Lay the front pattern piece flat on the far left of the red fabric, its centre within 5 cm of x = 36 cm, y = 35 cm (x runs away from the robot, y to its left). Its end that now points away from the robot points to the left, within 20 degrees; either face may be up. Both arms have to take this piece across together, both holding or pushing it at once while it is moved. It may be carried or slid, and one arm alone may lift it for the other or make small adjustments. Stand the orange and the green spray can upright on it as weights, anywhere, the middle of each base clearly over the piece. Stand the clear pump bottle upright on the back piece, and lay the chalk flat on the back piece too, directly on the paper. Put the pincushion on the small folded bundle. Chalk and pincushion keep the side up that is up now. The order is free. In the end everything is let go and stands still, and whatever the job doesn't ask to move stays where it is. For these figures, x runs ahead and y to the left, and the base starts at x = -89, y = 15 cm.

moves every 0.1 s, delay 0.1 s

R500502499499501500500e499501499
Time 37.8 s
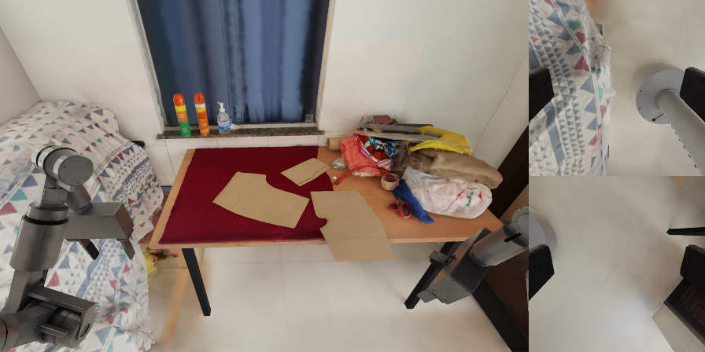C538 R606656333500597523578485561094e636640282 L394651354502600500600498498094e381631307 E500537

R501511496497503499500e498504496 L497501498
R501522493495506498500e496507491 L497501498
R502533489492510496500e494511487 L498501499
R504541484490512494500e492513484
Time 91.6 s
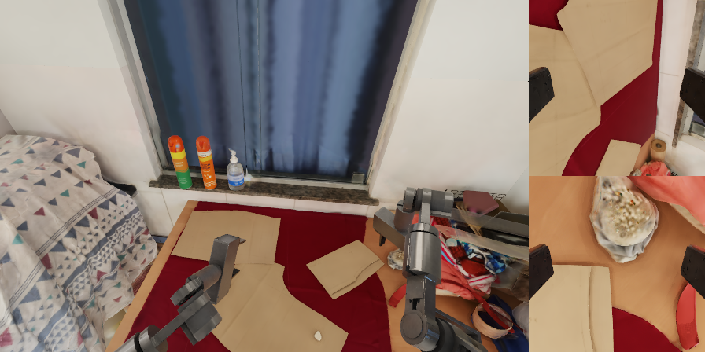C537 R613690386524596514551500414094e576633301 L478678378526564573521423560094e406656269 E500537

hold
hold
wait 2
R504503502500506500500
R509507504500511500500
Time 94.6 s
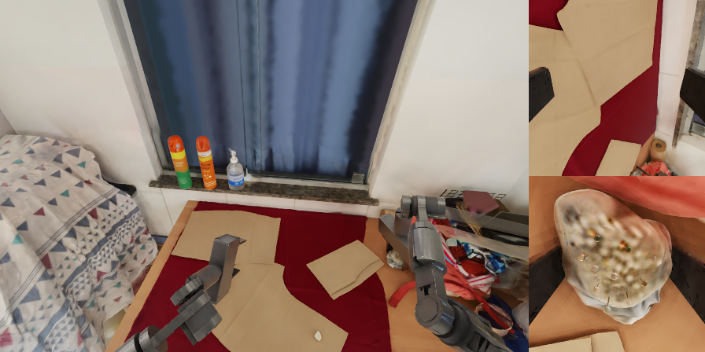C537 R622705390527596509531500405072e585630307 L478678378526564573521423560094e406656269 E500537

R500500500500500500489
R500500500500500500489
R500500500500500500494
R500500500500500500494
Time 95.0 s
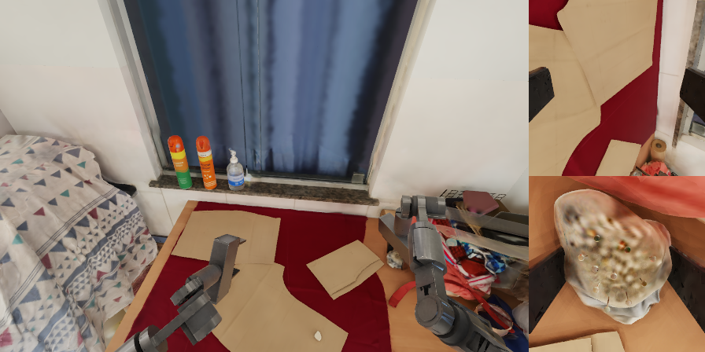C537 R622705390527596509531500405068e585630307 L478678378526564573521423560094e406656269 E500537

R494477498500500500494
R488454496500500500504
R491470498
R497493500
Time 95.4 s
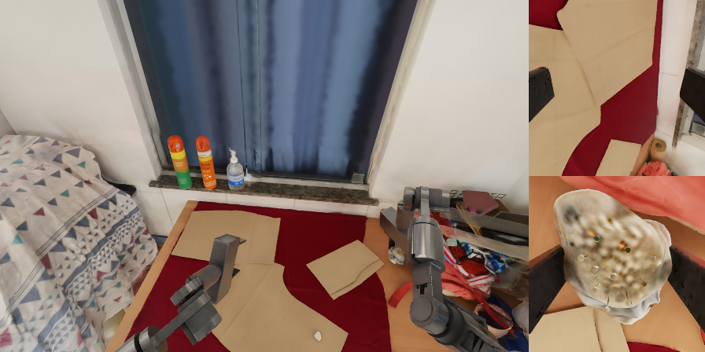C537 R620695389526596509530500405068e582629307 L478678378526564573521423560094e406656269 E500537

hold
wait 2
R486501501500498500500e496501498
R451503505500492500500e485504493
R415505504500486500500e473506487
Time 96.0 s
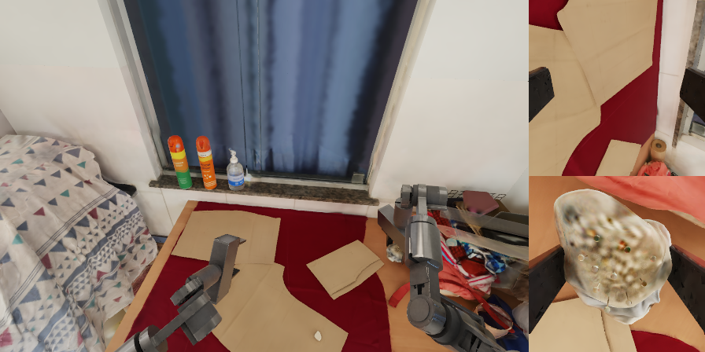C537 R614694390527596510533500406068e579629306 L478678378526564573521423560094e406656269 E500537

R398507497500483500500e468507483
R405508490500485501500e471507483
R437506490500490500500e481504488
R475502495500496500500e492501496
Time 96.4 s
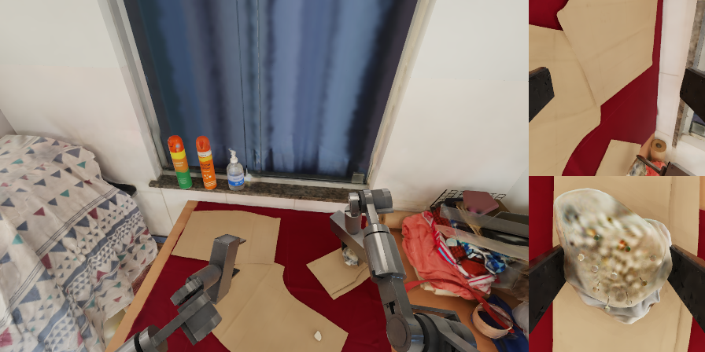C537 R572697388523596516554501416068e568632300 L478678378526564573521423560094e406656269 E500537

R495500499
hold
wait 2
R500506500
R500512500
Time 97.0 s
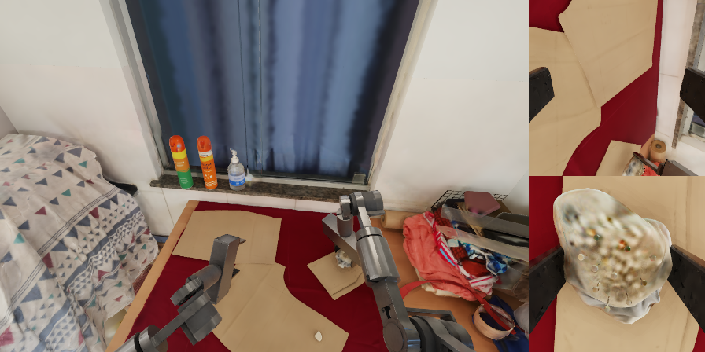C537 R572698387523596516554501416068e566632299 L478678378526564573521423560094e406656269 E500537

R500513500
R500507500
R500505500e509502502
R501506500e510503502
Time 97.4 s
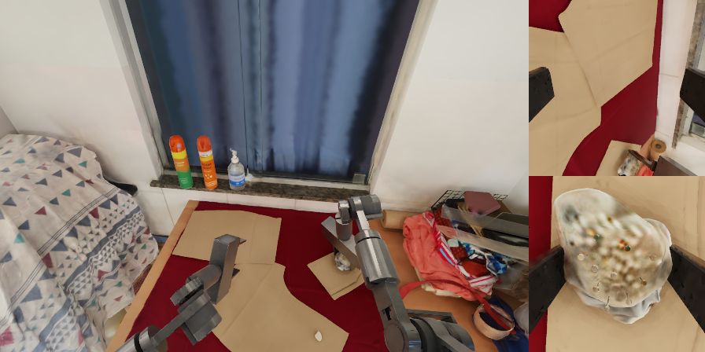C537 R571702387523596515554501416068e567633299 L478678378526564573521423560094e406656269 E500537

R502504500500500500518
R500501501500500500518
R500500500500500500506
hold
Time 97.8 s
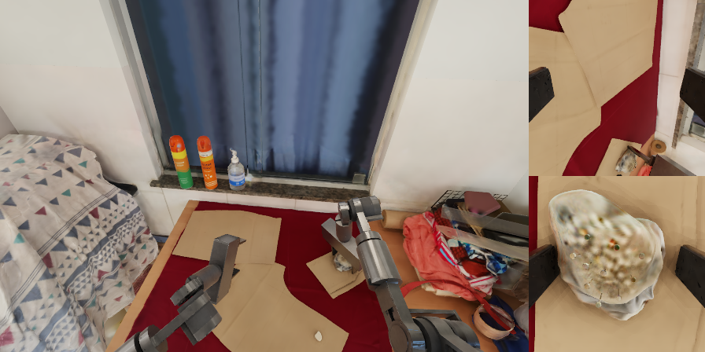C537 R572703387523596515554500416086e569633299 L478678378526564573521423560094e406656269 E500537

hold
hold
R496485498
R493470495
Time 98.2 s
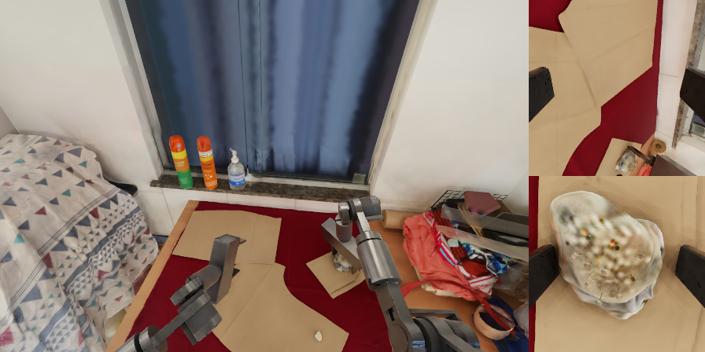C537 R572702387523596515554500416086e569633299 L478678378526564573521423560094e406656269 E500537

R491466495
R491466495
R492465480500500500509e500505495
R493464465500500500509e502513486
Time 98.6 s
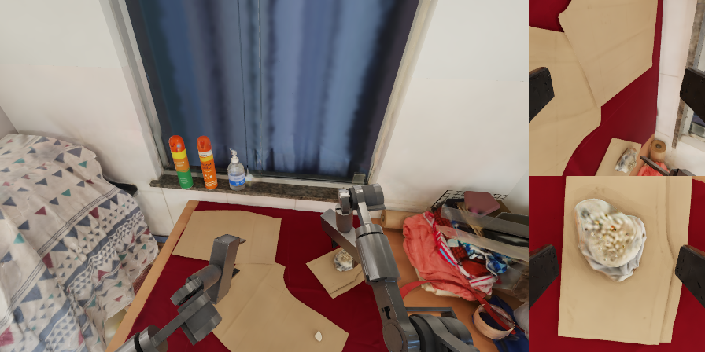C537 R568688384523596515554501416089e566632299 L478678378526564573521423560094e406656269 E500537

R497480478
R499495495
hold
hold
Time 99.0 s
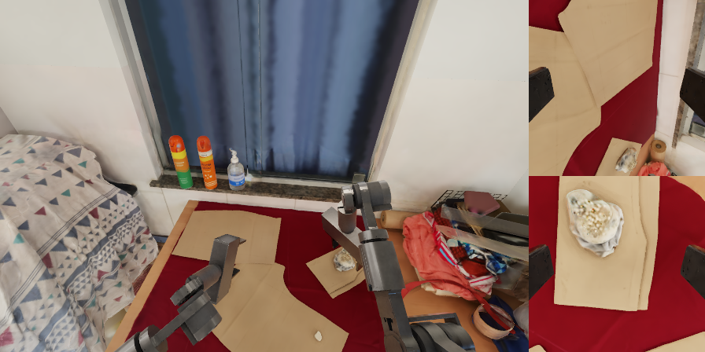C537 R567680377523596515554501416094e567635296 L478678378526564573521423560094e406656269 E500537

B505500495
B510500491
B514500488
B517500485
B518500484
B513500488
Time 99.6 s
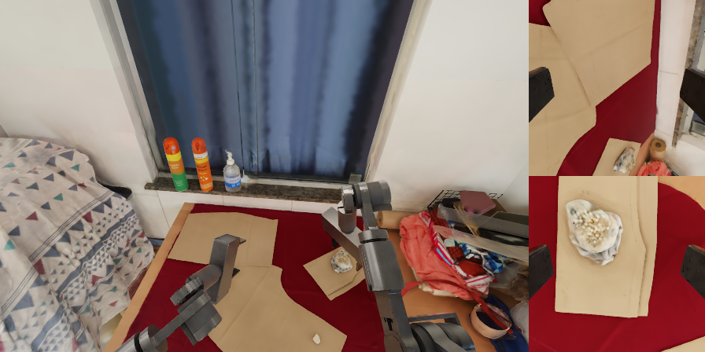C538 R566683375523596515553501415094e564638294 L477681378527564572522423560094e403659269 E500537

B509500492
hold
hold
hold
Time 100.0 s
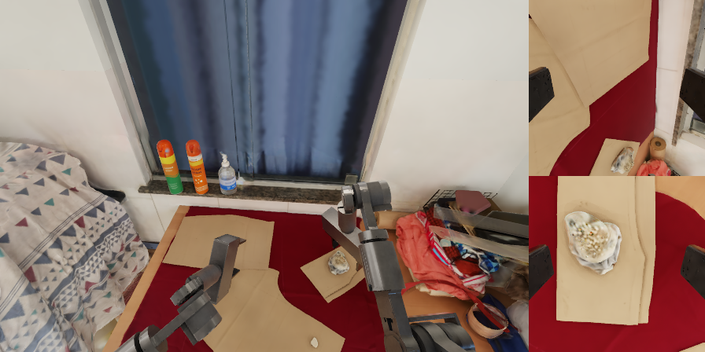C538 R569682374523596515554501416094e570637294 L481680376525564573521423560094e409658266 E500537

hold
hold
L500499502500501501500e500499503
L501499509503505506500e498497510
L501497520506509511500e495494519
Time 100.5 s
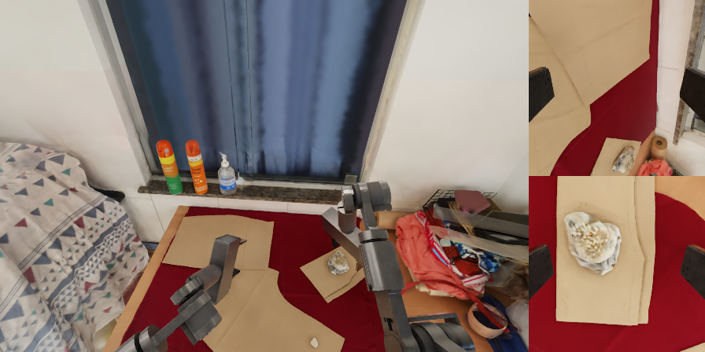C538 R569682374523596516554501416094e570637294 L481680376526564573524423559094e409658267 E500537

L500495530508513516500e492490528
L498493538510516520500e490486535
L495491545512517523500e488482539
L490488551512518526500e487478542
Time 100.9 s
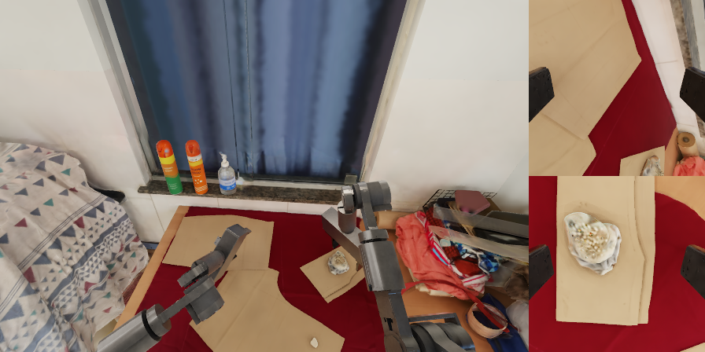C538 R569682374523596516554501416094e570637294 L481678390524561576555427541094e406653279 E500537

L485485555512518528500e486474544
L480481558513517528500e485471544
L476478558512516528500e485469541
L472475556511514527500e487468538
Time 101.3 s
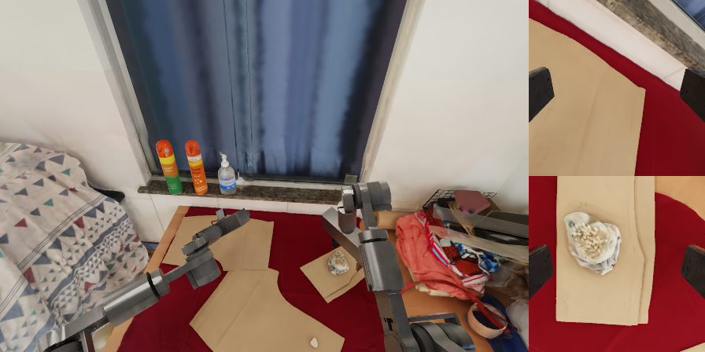C538 R569682374523596516554501416094e570637294 L473671416520556581591459505094e399640299 E500537

L471474552510511525500e488468534
L471476546508509522500e490471529
L474477538506507518500e491475522
L480480528505505513500e493481516
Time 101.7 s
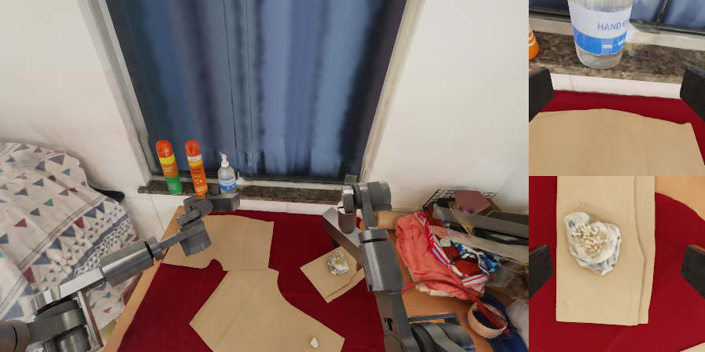C538 R569682374523596516554501416094e570637294 L461661435514551585599492488094e395629311 E500537

L489488516503503508500e496489509
L496495506e498495504
hold
hold
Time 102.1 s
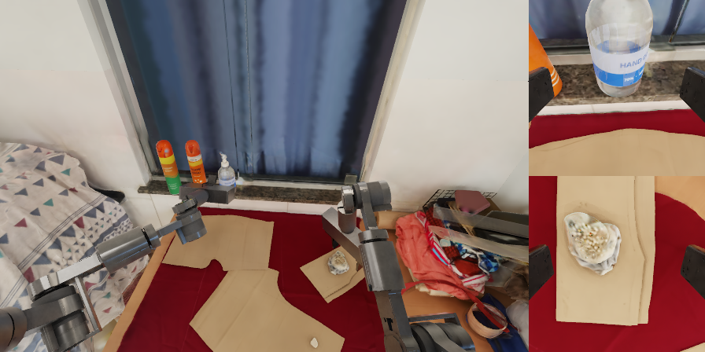C538 R569682374523596516554501416094e570637294 L458658439513550586599500485094e393625314 E500537

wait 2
L501501506500501500500
L503502512500502500500
L503501513500503500500
L503502513e510499501
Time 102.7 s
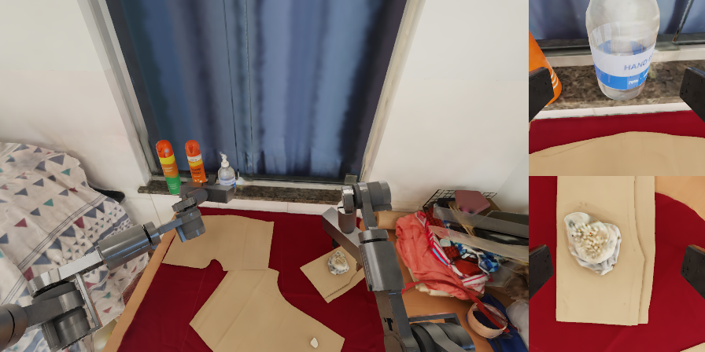C538 R569682374523596516554501416094e570637294 L458660442514550585599500483094e394624315 E500537

L503502513500502499500e512500501
L503502509
L503500510
L503500513
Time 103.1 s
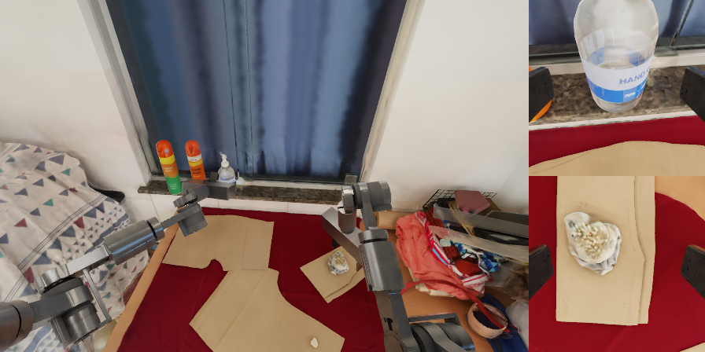C538 R569682374523596516554501416094e570637294 L459661448517550585598500481094e398622317 E500537

L503501513
L503501513
L503500514
L504500514
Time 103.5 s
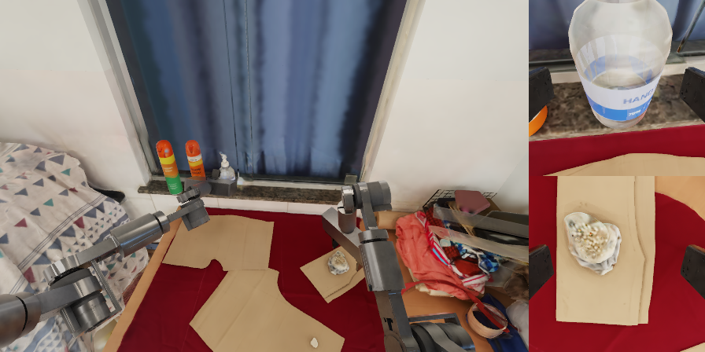C538 R569682374523596516554501416094e570637294 L460662453517550585598500480094e403618320 E500537

L504500513
L503500512
L502499507500501500491
L501499502500501500491
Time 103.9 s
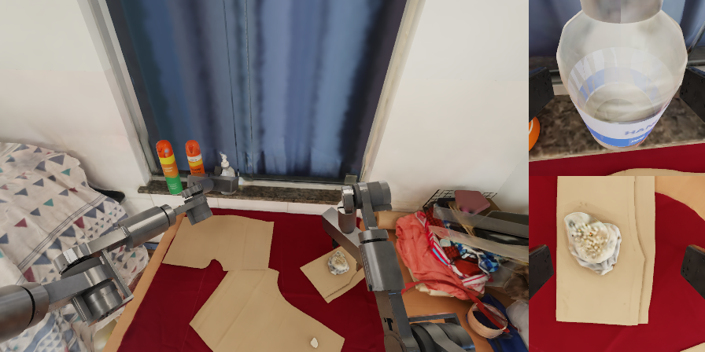C538 R569682374523596516554501416094e570637294 L461662458517550585598500480091e408614322 E500537

L500499500500500500483
L500499500500500500483
L500500500500500501483
L500500500500500501483
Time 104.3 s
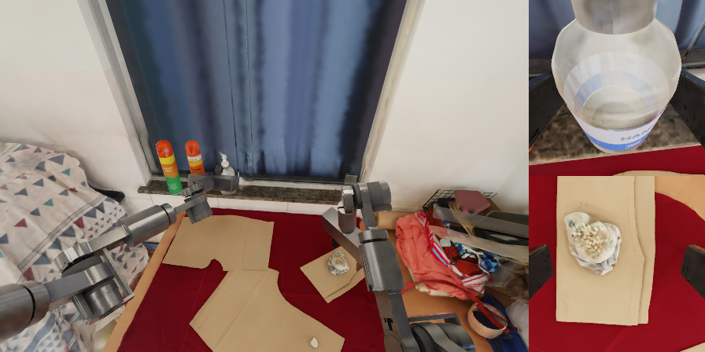C538 R569682374523596516554501416094e570637294 L462662458518550585598499480069e408613323 E500537

L500500500500500500483
L500500500500500500491
L500500500500500500491
L499488495500500500491
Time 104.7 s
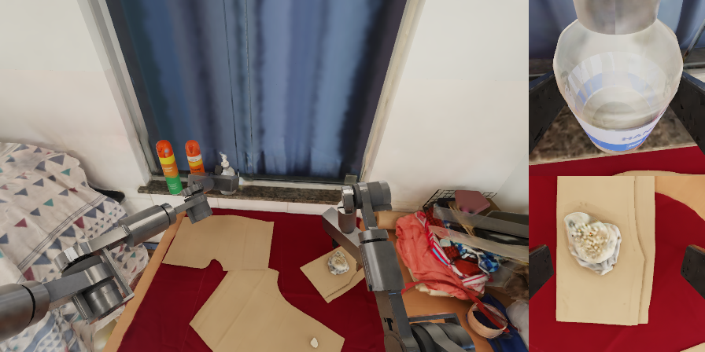C538 R569682374523596516554501416094e570637294 L462662458518550585598499480068e407614322 E500537

L498476490
L496478484
L494483480
L493485479
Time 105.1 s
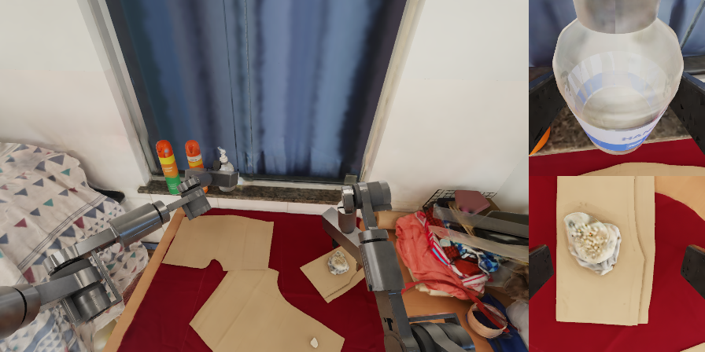C538 R569682374523596516554501416094e570637294 L461653453518550585598499480068e401615322 E500537

L494485479
L496492488e494509493
L498499497e502507495
hold
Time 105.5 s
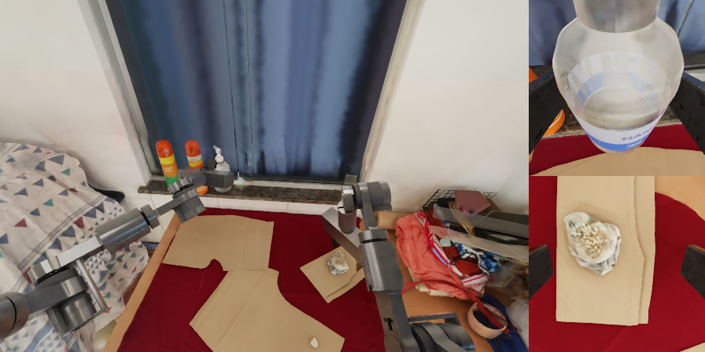C538 R569682374523596516554501416094e570637294 L459648447517550585598500480068e395619319 E500537

hold
hold
hold
L501501499e500501499
L503507495499503501490e498503498
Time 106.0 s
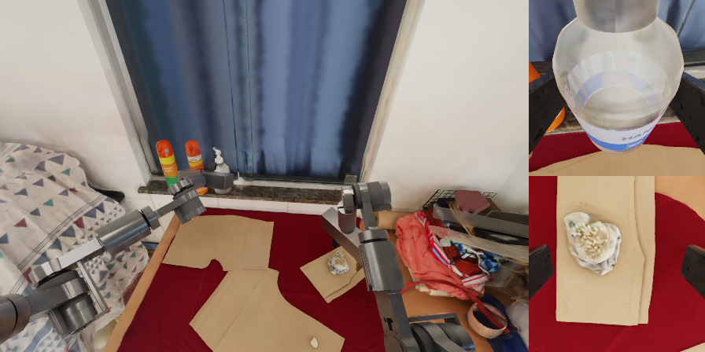C538 R569682374523596516554501416094e570637294 L459649446517551584598500480068e395620318 E500537

L507514490498506502490e494505496
L509520484497509502490e491506494
L512525478496511503490e488508493
L514529472495513503490e487509491
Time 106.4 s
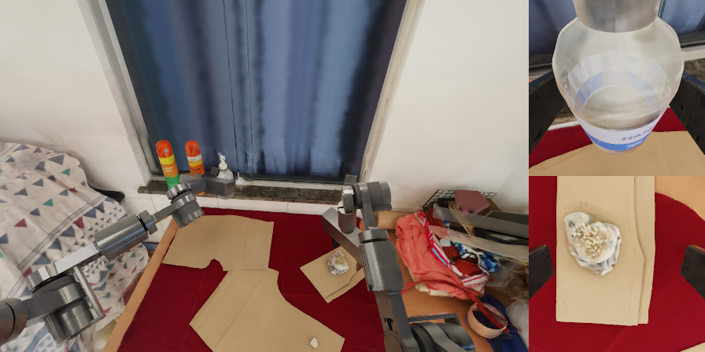C538 R569682374523596516554501416094e570637294 L463655441525554581595502469068e393622316 E500537

L516531467495516502490e484510489
L519532462495517502490e483511488
L519531458496518501490e482511487
L520529454497519500490e480511486
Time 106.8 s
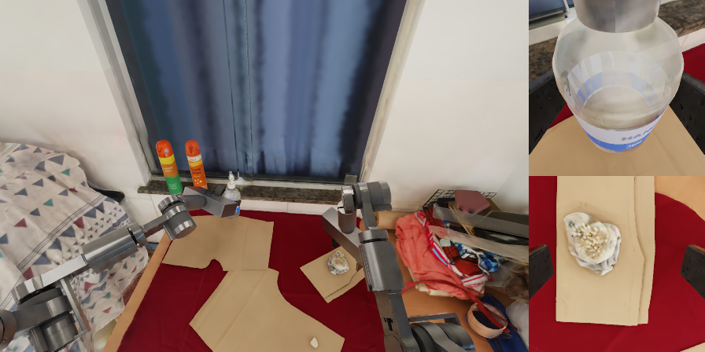C538 R569682374523596516554501416094e570637294 L471668426541560569584503446068e386626312 E500537

L520527450498519500490e480511485
L519523448498519499490e480510484
L518519447499518497490e480509484
L517515447500517496490e480508484
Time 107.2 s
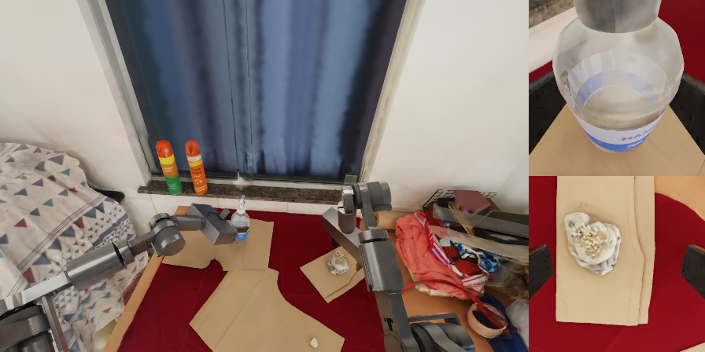C538 R569682374523596516554501416094e570637294 L480678404560561552565502424068e378631306 E500537

L515512448500516496490e482507485
L513509451500514496490e483506485
L512505455501512495490e485505486
L509502460501511495490e486505487
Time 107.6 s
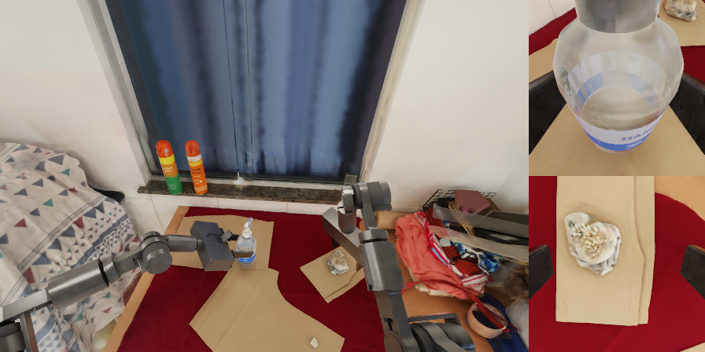C538 R569682374523596516554501416094e570637294 L486682383574556537545500411068e370633299 E500537

L507501466501509496490e489503489
L506500474501506497490e491502492
L504500481501504498490e493502494
L502500489500503498490e496501496
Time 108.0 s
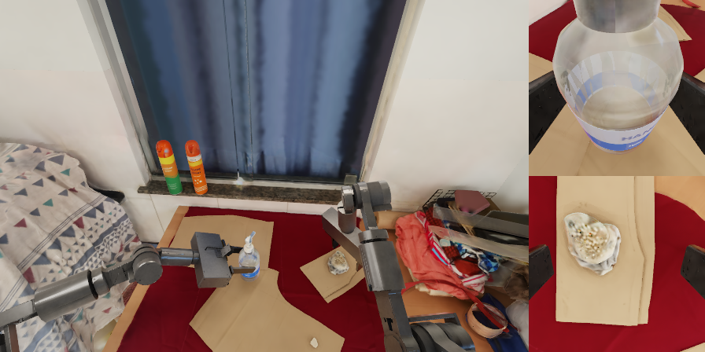C538 R569682374523596516554501416094e570637294 L489681369581550529533501406068e365635295 E500537

L500500496e498500498
hold
hold
hold
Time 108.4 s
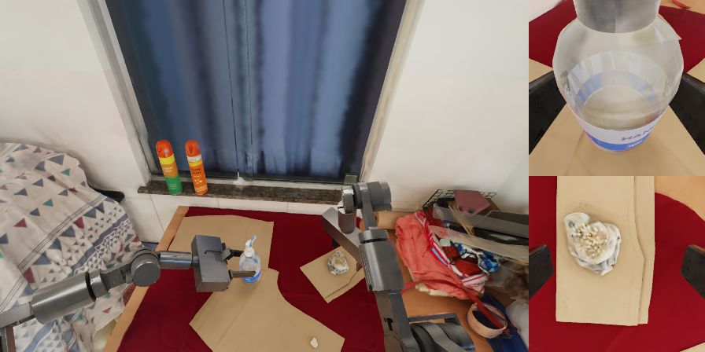C538 R569682374523596516554501416094e570637294 L490682368582550527532500405068e365635294 E500537

hold
L500506500
L500512500
L500514500e511515487
L500508500e512516485
L501505498
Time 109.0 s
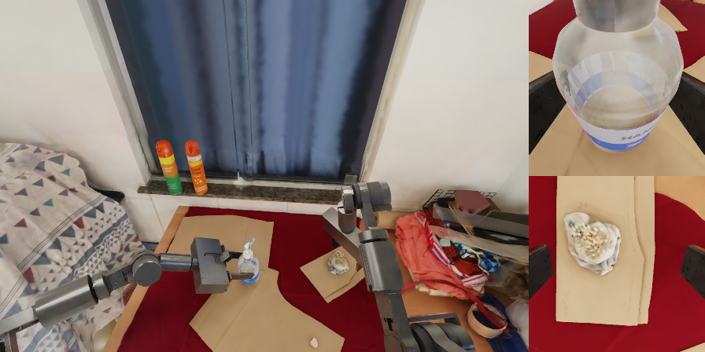C538 R569682374523596516554501416094e570637294 L488687368582550528532501405068e366638292 E500537

L501506499
L501504500500500500524
L500501500500500500524e504504496
L500500500500500500511e503504496
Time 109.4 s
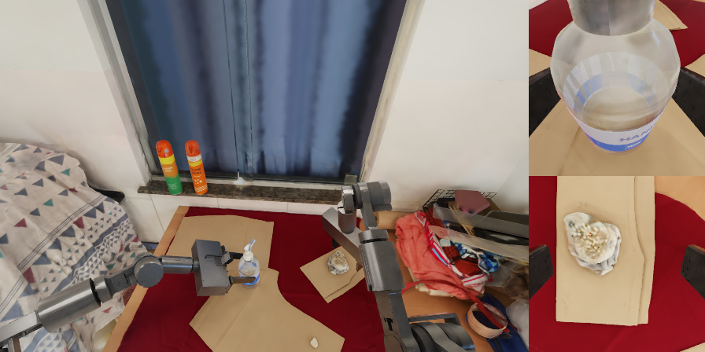C538 R569682374523596516554501416094e570637294 L489688368582550528532500405086e368640291 E500537

hold
hold
hold
L486489495
L472477490
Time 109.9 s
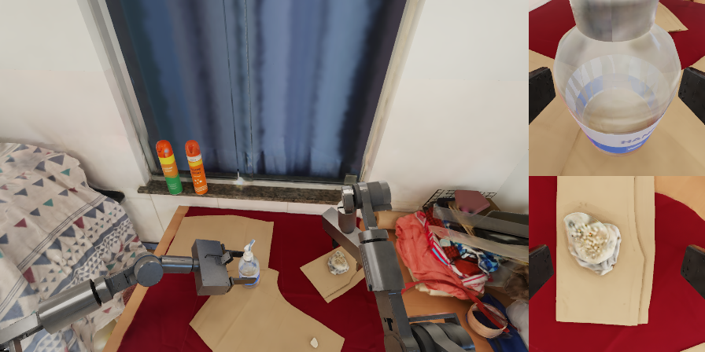C538 R569682374523596515554501416094e570637294 L489686368583549528532500405092e367640289 E500537

L466475489
L464478489
L460474498501491500492
L457470507502483499492
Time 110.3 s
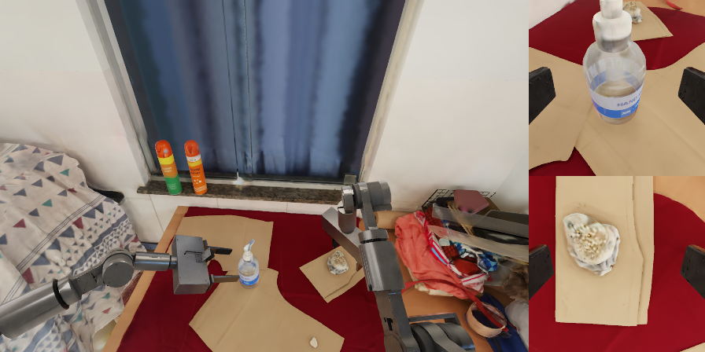C538 R570682374523596515554501416094e570637294 L473673364581549532537500407087e354637283 E500537

L475484504502490500500
L493500500
hold
hold
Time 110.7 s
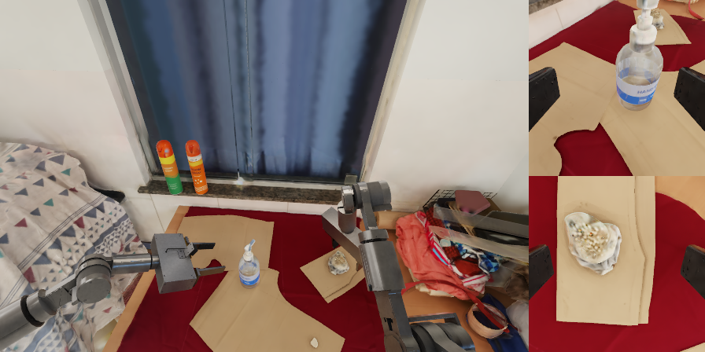C538 R569682374523596516554501416094e570637294 L465669365578548541546501411085e350638276 E500537

hold
L499501503e501501500
L497501512501497501500e505502502
L494500525501493502500e509504505
L491499536502490502500e515505508
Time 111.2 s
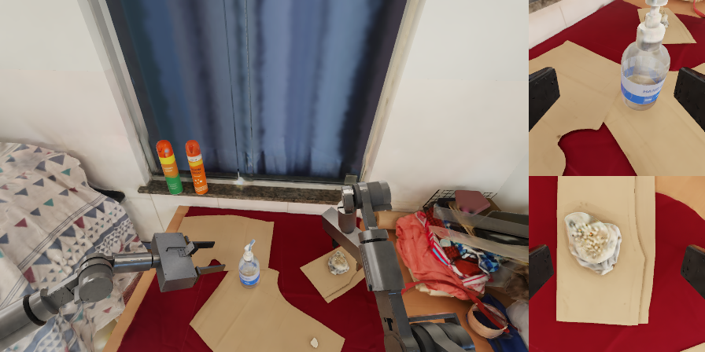C538 R569682374523596516554501416094e570637294 L465670369576549543548502413085e351639277 E500537

L488498546502488502500e519506510
L485496552502485502500e524507512
L481493558502483502500e527507513
L478490560503481502500e530506515
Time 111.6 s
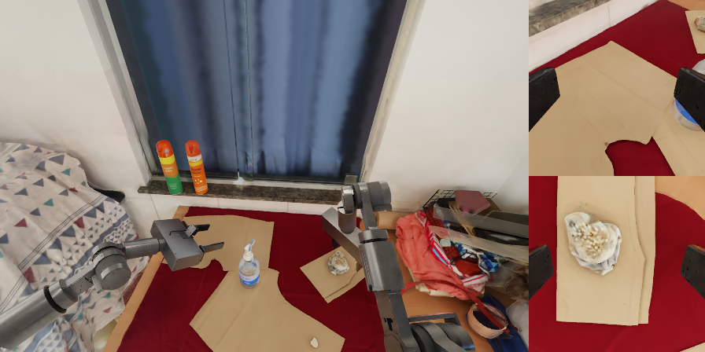C538 R569682374523596516554501416094e570637294 L458669389564550559565505424085e360641281 E500537

L476487560503479501500e532505516
L475484558503479500500e534503516
L475481555503479499500e536502517
L475479550504479498500e536500516
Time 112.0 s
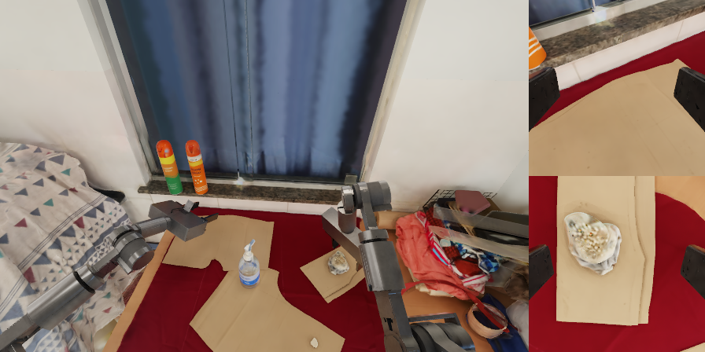C538 R569682374523596516554501416094e570637294 L446663418539547579588508453085e376643288 E500537

L476477544505479497500e535499515
L479476538505480497500e536497515
L481477533504482498500e535496514
L485478527504484497500e532495513
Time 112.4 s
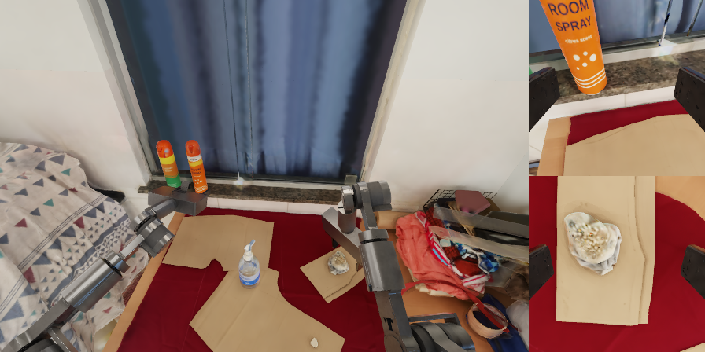C538 R569682374523596516554501416094e570637294 L437655433518541589597505478085e389643294 E500537

L489479521505486497500e528495510
L492481516504489498500e524495508
L494484512503492498500e519495507
L496489508503494498500e514496505
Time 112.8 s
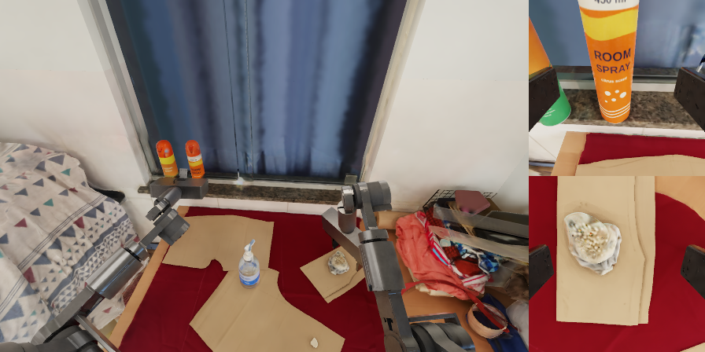C538 R569682374523596516554501416094e570637294 L433646442501536593600502498085e400641298 E500537

L498494504502496499500e508498502
L500497501e503499501
hold
hold
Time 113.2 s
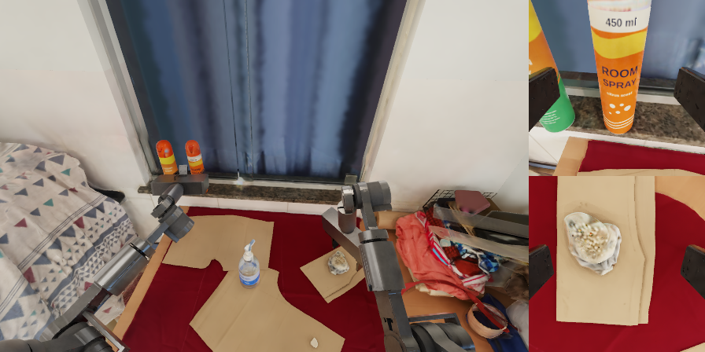C538 R569682374523596516554501416094e570637294 L432644444497534594600500503085e404640299 E500537

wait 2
L500502506
L501503512
L502503513
L502501513
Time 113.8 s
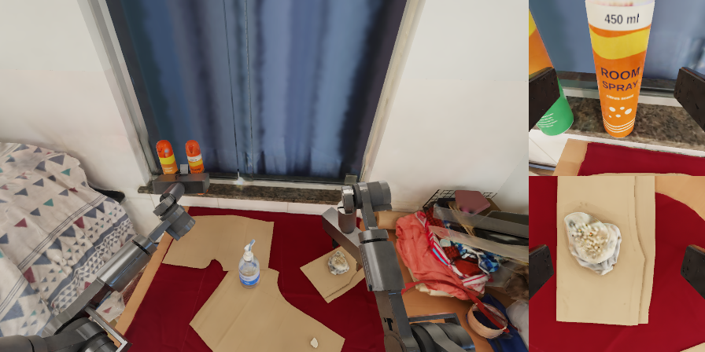C538 R569682374523596516554501416094e570637294 L432645447497534594600500503085e404638301 E500537

L501501510e497492509
L500501510e495491510
L501501512
L500500514
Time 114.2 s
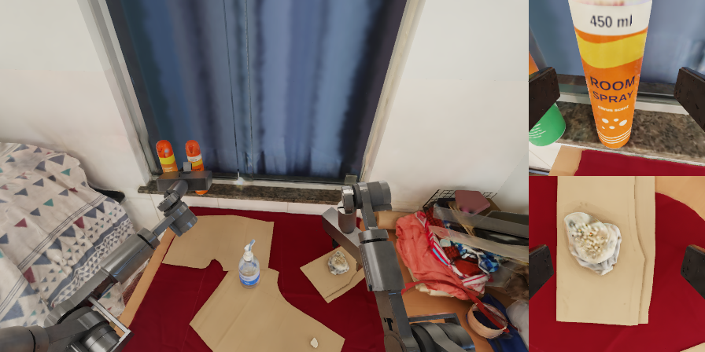C538 R569682374523596516554501416094e570637294 L433646451497534594600500503085e405635305 E500537

L500500514
L499502514
L499501514
L500500511
